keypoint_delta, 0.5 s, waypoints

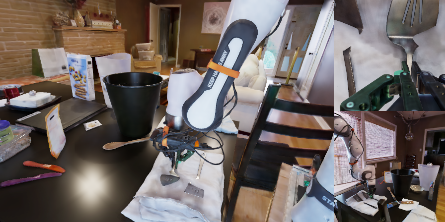R 49 446 519, 0 100 0, -95 0 32, 11. Camera 479, 2 41 91, 100 -4 0

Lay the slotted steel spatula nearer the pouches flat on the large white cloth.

R499498500491500504512500497
